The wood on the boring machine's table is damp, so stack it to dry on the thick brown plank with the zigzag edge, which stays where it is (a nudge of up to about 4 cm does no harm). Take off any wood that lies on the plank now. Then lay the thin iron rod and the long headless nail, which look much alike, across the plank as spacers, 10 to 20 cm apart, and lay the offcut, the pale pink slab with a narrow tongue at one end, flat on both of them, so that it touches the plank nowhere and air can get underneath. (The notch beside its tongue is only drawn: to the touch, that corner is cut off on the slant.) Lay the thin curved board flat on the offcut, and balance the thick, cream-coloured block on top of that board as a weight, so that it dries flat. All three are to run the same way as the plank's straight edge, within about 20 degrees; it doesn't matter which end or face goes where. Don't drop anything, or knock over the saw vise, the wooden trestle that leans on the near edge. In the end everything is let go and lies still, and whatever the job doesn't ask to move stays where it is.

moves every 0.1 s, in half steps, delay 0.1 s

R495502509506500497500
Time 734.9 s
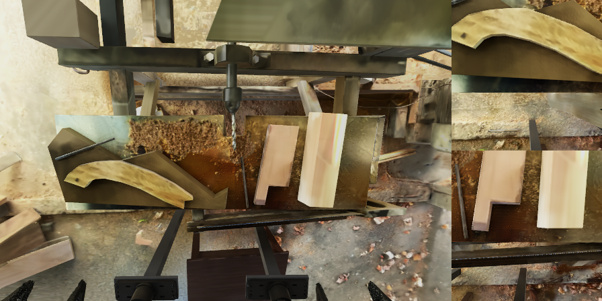C600 R555587171499589545600503496094 L420587170507588546600494495094

R487502515510502497500
R461510530514494497500
R435506538520488498500
R398514548524478500500
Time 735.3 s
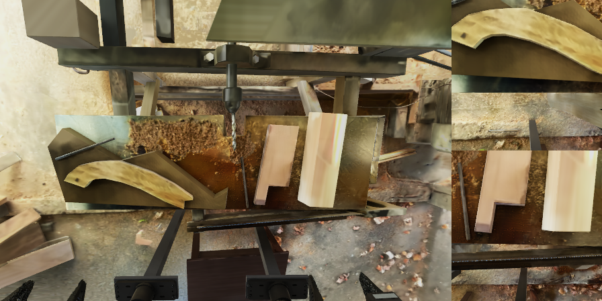C600 R549591174497589545600503501094 L420587170507588546600494495094

R377522556526472502500
R359540563522466502500
R352554570518466504500
R348554569517464506500
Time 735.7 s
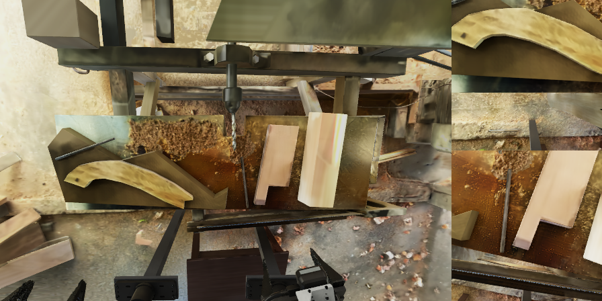C600 R526600180486587548597503524094 L420587170507588546600494495094

R342556567515460509500
R337550559517454510500
R332546554519448512500
R327530556521448514500
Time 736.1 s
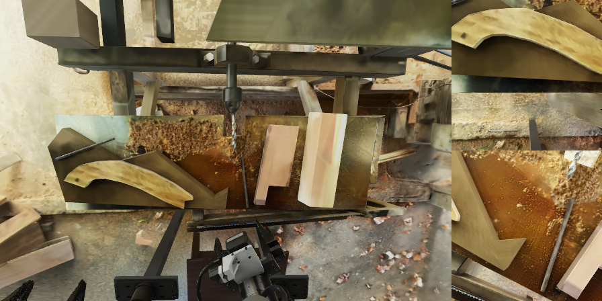C600 R502612188474586545589503546094 L420587170507588546600494495094

R319518561524446516500
R323518559522448518500
R327514556522448518500
R336516550520450518500
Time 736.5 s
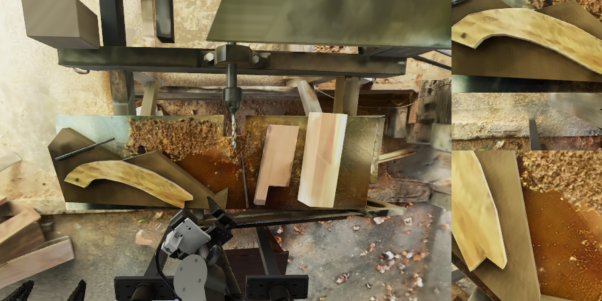C600 R478623195461583539575504566094 L420587170507588546600494495094

R341522541516452517500
R351524536513454515500
R356524532511454515500
R368528524507456513500
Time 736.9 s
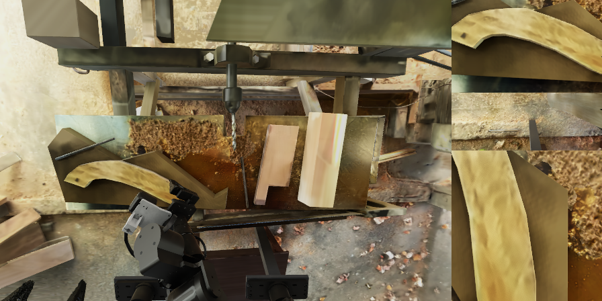C600 R457632201451581532560505580094 L420587170507588546600494495094

R375532518503456510500
R381532515503460510500
R386534511503462508500
R405542511505468510500
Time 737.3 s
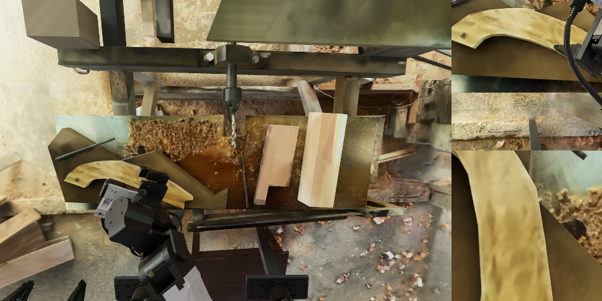C600 R439639208443578526546504589094 L420587170507588546600494495094

R419548516509476513500
R456564500503484508500
R475570492501490506500
R487550489498494504500
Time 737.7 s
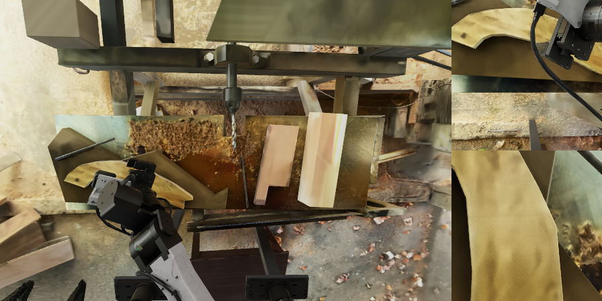C600 R433649210441577523540504591094 L420587170507588546600494495094

R491536489498496502500
R485518493
R484510496
R485512493
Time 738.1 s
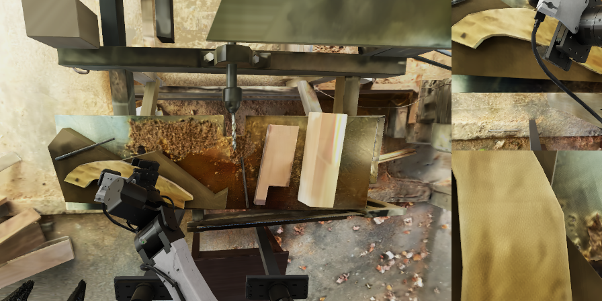C600 R434652209441578522540504591094 L420587170507588546600494495094

R487512493
R487514493
R489514491
R491512491
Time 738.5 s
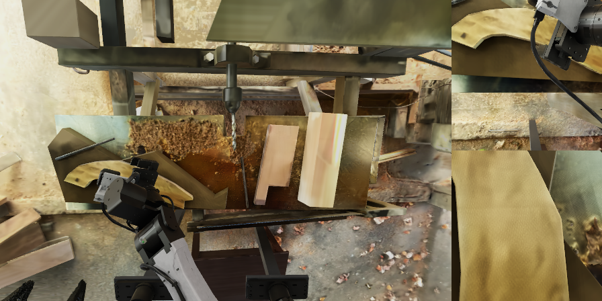C600 R433652209440577523540504592094 L420587170507588546600494495094

R493508491
R496502496
hold
hold
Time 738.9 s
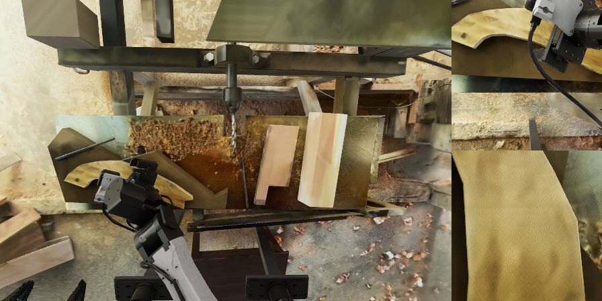C600 R432654208440577521539505592094 L420587170507588546600494495094

hold
hold
R495486507504500504460
R487472513509498507460
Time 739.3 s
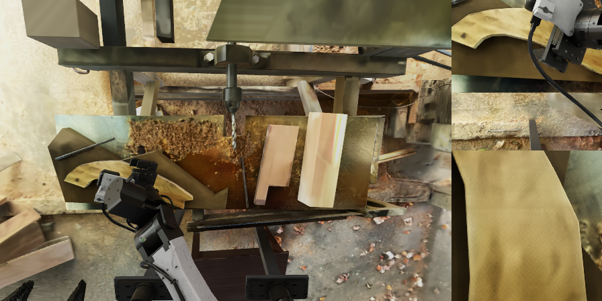C600 R432654208439577521539505592075 L420587170507588546600494495094

R489476511507498507470
R491480511507500505484
R491482509507500505484
R493484507504500504484
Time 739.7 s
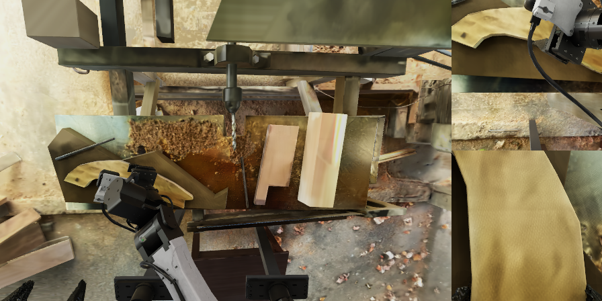C600 R432653208439576521538505592061 L420587170507588546600494495094

R495446507507500505490
R497406506507500505490
R503378512509502507490 L500512518502512500460
R508350517511502507490 L499524536502524502460
R528360521515508511490 L493542557505542506468
R550370523517514514490 L485552574507554507487
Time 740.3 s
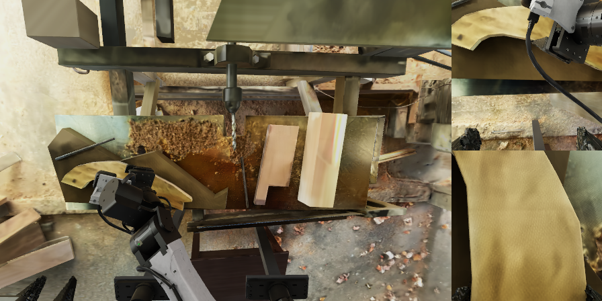C600 R432648208439577520538506592061 L418590173509589545599496487049

R580388517517516514490 L474568589507566509493
R598402521517520514490 L469578601509576511500
R607406522520518516490 L466574610513578515500
R608404518524514516490 L464564612515578515500
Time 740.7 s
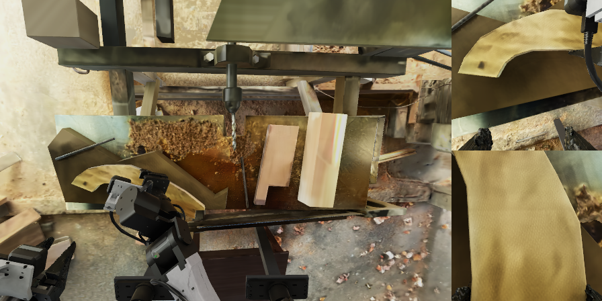C600 R447646206442578523545507589061 L411603187517591538591500459042

R618402513524514516490 L468560603515574515500
R628402510524516516490 L467558600515572513500
R641408509523518514490 L470556591515568511500
R651414508523518512490 L472556587513566509500
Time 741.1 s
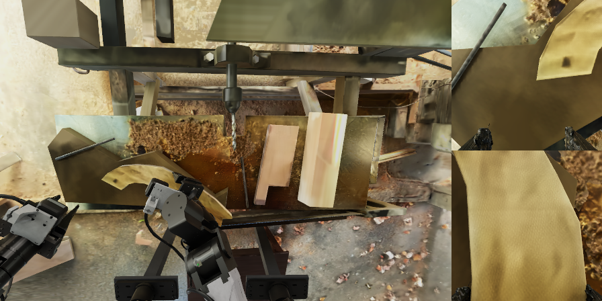C600 R470644203445578530554507584061 L403617203524592532573505431042

R658428495517518508490 L475556579511562507500
R661442483511516505490 L477556572511560505500
R659446479511516505490 L481558558506556501500
R656450475508514503490 L486560545500554498500
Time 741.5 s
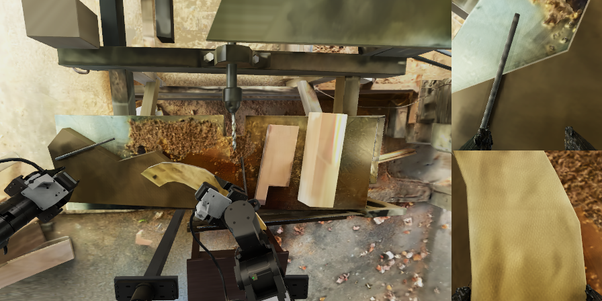C600 R498641201449577538565506575061 L398628217527593526551510414042

R656452471506514503490 L490560545500550496500
R654456470506514503490 L494564541497546494500
R654450472508512503490 L500574522491534491500
R652446476510512501490 L505584506485522487500
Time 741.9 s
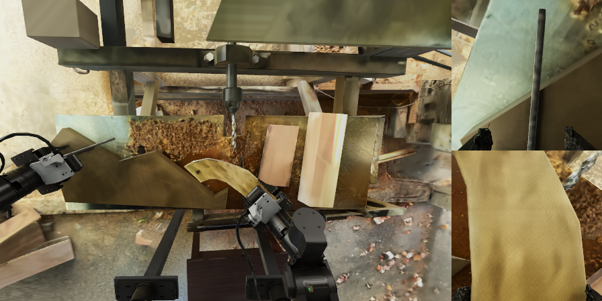C600 R527639200455577546576506565061 L394639229529593523531513406042

R653452478508512501490 L505578491483510486500
R651460480504512502490 L505566491485504487500
R649456482506512503490 L503538494491502491500
R651458484506514503490 L502518500497502492500
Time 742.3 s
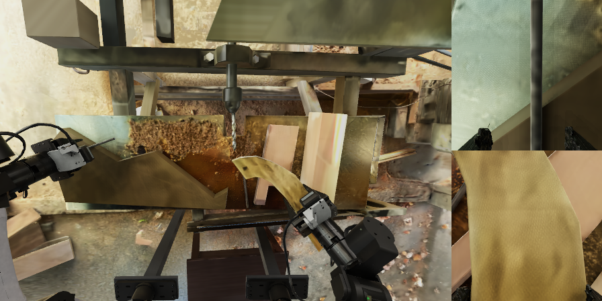C600 R555637198463576553584504554061 L394651229532594515528506404042

R648466476503514506490 L500506500499502494500
R646468472501516506490 L500504500499502494500
R644464474503516506490 L502504500499500494500
R640462475503516506490 L502504498497500494500
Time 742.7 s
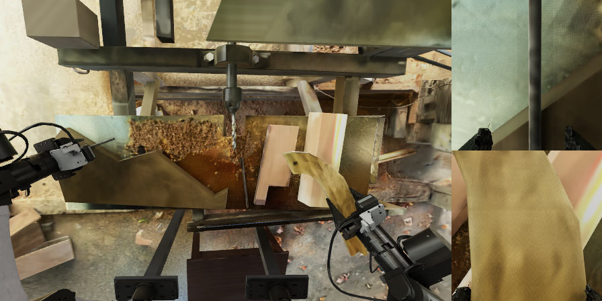C600 R584636195471576558591503541061 L394651229532594515527506404042

R619464479503514506490 L502504498497500492500
R599468481503512508490 L502504498497500492500
R557484483499508508490 L503506490493500493500
R529496485495506509490 L506508481489498493500
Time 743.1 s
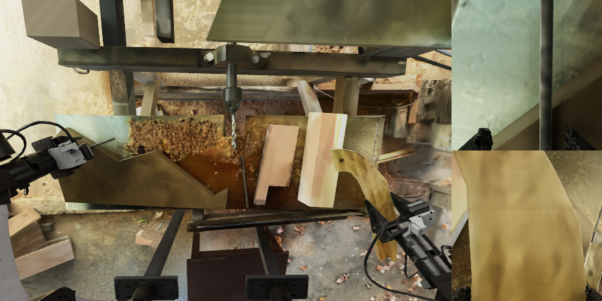C600 R606636193479576561595501531061 L393651231532593517528508404042

R503492488497502508490 L510506481491498493500
R495484488497502506490 L511502485493500495500
R495474490 L511502485493500495500
R495472492 L511502485493498495500
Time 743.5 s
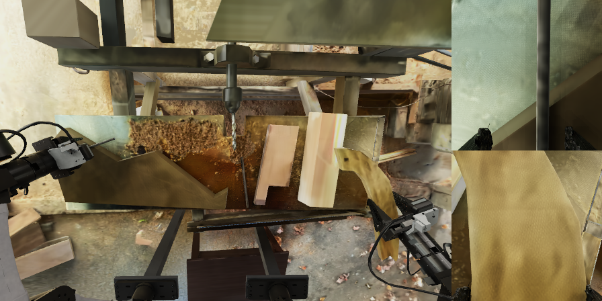C600 R607638193478577560595504530061 L393651230532593515528506404042

R495472490 L511502485493498495500
R495472490 L509502487493500495500
R495474492 L507502487494500497500
R495478494 L505502491
R497482494 L504502496
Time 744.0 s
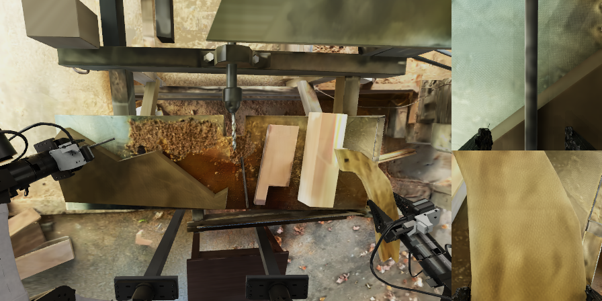C600 R606637192477577559595506530061 L394652228534593513528503404042

R498486496
R500486498
R500486500
R500486502
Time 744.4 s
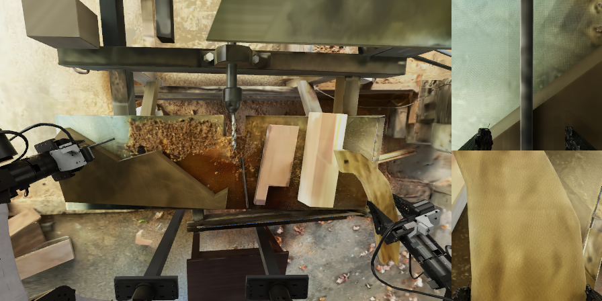C600 R606636191476577559595507530061 L394652228534593513528503404042

R500490502
hold
hold
hold
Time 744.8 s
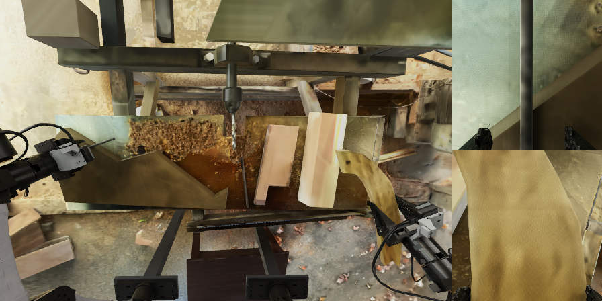C600 R606635192477577560595505530061 L394652228534593513528503404042

hold
L502518496498500498479
L501536492496500498479
L501534494498500498468
L500530500500500500477
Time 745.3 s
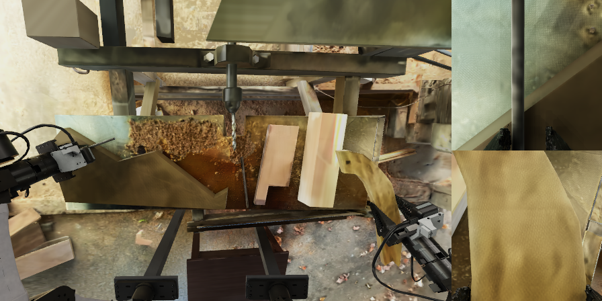C600 R606635192477577560595505530061 L395652226537592511529499404006

L495528507500500504493
L493528507500500504494
L493530507500500504494
L491530509
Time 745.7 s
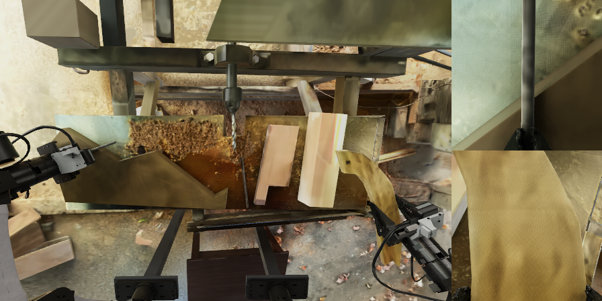C600 R606635192477577560595506530061 L395652226537592511529500404006

L491502507507500505494
L490474505511500507494
L489444509517494508494
L491416511523490508494
L501408508521474512494
L509400511524460520494
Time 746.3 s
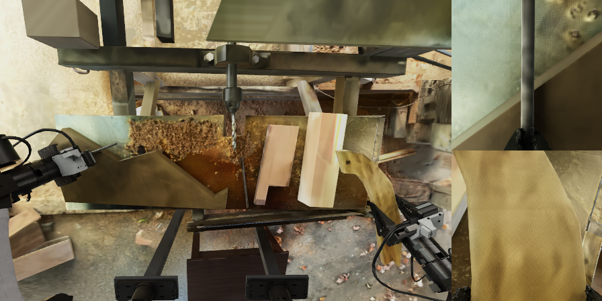C600 R606635192477577560595506530061 L396651223537592512533499406006

L521412508520448518494
L531432507518442516494
L543450504515432511494
L546458496513424507494
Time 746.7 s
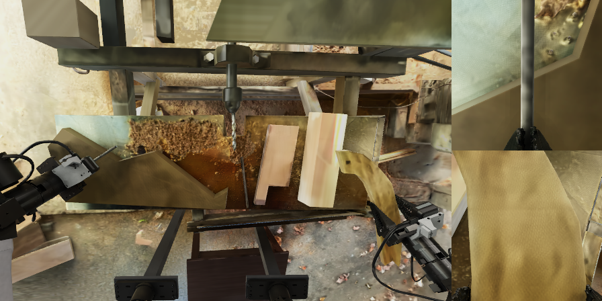C600 R606635192477577560595506530061 L403645215529594518555499417006

L553456491513410505494
L561448490516402504494
L575448483518394504494
L580450478518390502494
